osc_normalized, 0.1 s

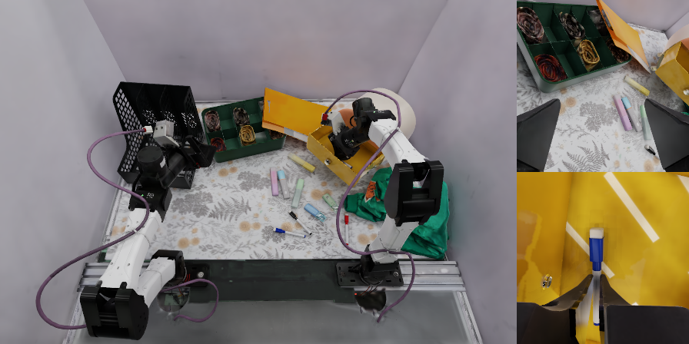R 377 -235 122, 26 41 -88, 76 -65 -8, 8. L 320 211 258, 90 -39 -18, -26 -83 49, 90. Camera -185 24 955, 52 2 -86, 0 -100 -2

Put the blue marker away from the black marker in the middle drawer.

[0.000, 0.000, 0.000, 0.000, 0.000, 0.000, 1.00, 0.000, 0.000, 0.000, 0.000, 0.000, 0.000, -1.00]
